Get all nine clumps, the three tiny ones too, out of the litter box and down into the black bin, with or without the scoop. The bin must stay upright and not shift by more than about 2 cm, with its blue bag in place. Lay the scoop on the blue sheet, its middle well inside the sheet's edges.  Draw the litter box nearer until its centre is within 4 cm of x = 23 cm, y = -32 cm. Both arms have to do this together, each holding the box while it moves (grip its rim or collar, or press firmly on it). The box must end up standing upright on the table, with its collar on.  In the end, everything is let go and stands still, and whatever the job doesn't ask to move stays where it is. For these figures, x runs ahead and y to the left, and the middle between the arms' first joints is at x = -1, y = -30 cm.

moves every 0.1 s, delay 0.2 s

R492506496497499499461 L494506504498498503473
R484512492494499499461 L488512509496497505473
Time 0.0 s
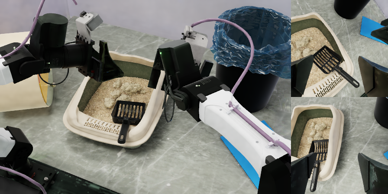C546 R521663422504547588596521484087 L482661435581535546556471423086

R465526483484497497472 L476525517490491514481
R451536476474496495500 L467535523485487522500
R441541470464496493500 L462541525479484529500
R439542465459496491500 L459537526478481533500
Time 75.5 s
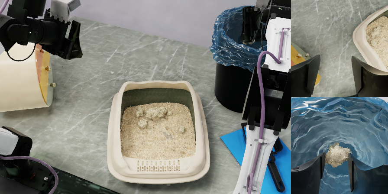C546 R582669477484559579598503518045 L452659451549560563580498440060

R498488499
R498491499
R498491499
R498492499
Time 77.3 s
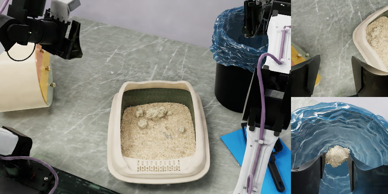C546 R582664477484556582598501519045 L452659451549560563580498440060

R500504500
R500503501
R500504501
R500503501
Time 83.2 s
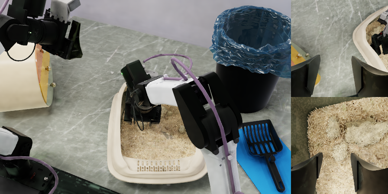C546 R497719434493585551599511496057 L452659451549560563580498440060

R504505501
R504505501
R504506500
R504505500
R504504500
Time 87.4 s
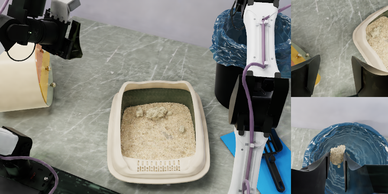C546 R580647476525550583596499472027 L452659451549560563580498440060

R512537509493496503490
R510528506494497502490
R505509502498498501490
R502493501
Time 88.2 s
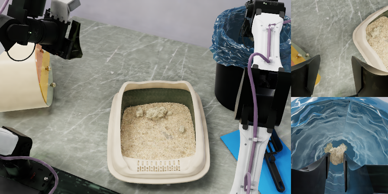C546 R585669477519564574597499476027 L452659451549560563580498440060

R502484501504500499490
R502489500
R501495500
R501495500
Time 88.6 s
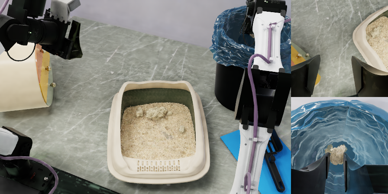C546 R585666478519562576597500476027 L452659451549560563580498440060

R500495500
R499495500
R499497500
R499498500
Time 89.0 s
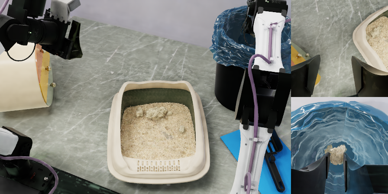C546 R586665478519562576597500476027 L452659451549560563580498440060

R499498500
R499498499
R499498500
R499498500
R499498499
R499498500
R499498500
R499498500
R499498500
R500498500500500500525
R500498500500500500525
R500498500500500500523
R500499499
hold
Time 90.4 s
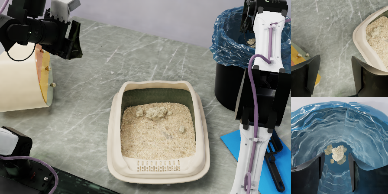C546 R586665478519562576597500476051 L452659451549560563580498440060

hold
hold
R498490497502500500500
R496479495504500499500
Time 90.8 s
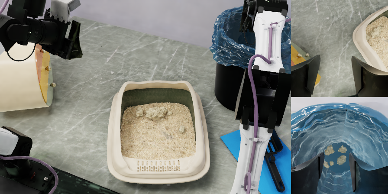C546 R586664478519562576597500476051 L452659451549560563580498440060

R491453488508500498500
R486429481512500497500
R475414467513500497500
R464407456514500497500
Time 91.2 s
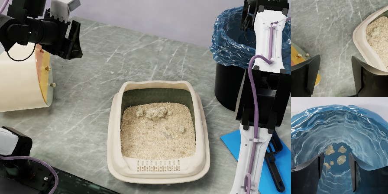C546 R585658476519559578597500476051 L452659451549560563580498440060

R449424442512504497500
R440446433508508497500
R436489431503513498500
R437514438502517498500
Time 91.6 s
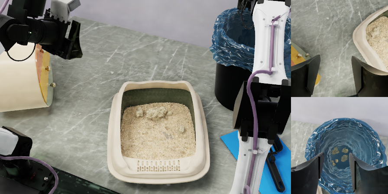C546 R571629459521545587597498478051 L452659451549560563580498440060

R445548452499522498500
R451564463499526497500
R461578476499530497500
R467585482499532497500
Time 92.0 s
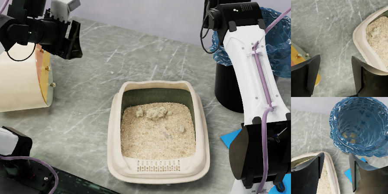C546 R547634437528544585596494471051 L452659451549560563580498440060

R475587487500533498500
R479589491500533498500
R481598494498532498500
R483605492495531497500
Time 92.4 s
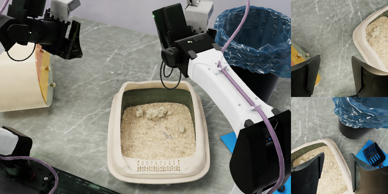C546 R532659432548547574586492449051 L452659451549560563580498440060

R487608485494528497500
R490606479494526497500
R494592476496522498500
R496582473497519497500
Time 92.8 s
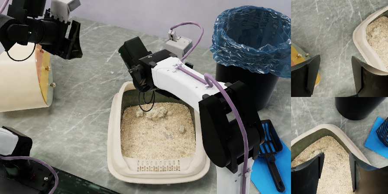C546 R525686432560553560574489434051 L452659451549560563580498440060

R501564474498515496500
R503551476497511496500
R507535479497507494500
R510525483496505494500
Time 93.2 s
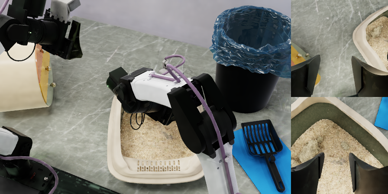C546 R520704428566556550565492424051 L452659451549560563580498440060

R511520484495503493500
R512519484494502492500
R512519484493501492500
R512519484493501491500
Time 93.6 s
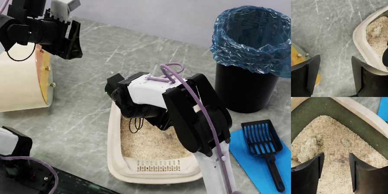C546 R520706428566556550562496422051 L452659451549560563580498440060

R511517485493501492500
R507510491496500494500
R504501496499500496500
R502496501
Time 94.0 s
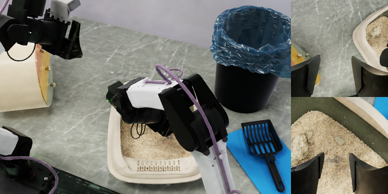C546 R522712424570555545561486422051 L452659451549560563580498440060

R501495503
R501495503
R500496503
R499497503
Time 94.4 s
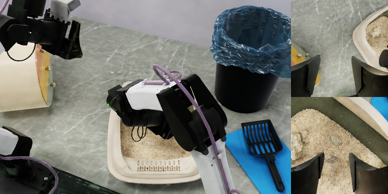C546 R523711423571554545561485422051 L452659451549560563580498440060

R499497502
R499498502
R499498502
R499498502
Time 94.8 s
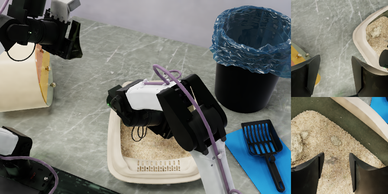C546 R523711423572553545561485422051 L452659451549560563580498440060

R499498502
R499498502
R499498502
R499498502
R499498502
R499498502
R502503504
R506507506
R513516510
R521524511
R526527509
R523525508
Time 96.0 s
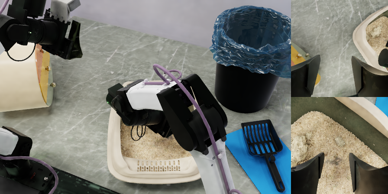C546 R524713426570554547561488422051 L452659451549560563580498440060

R514519507
R510516504
R508515500498499498500
R509514496497499498500
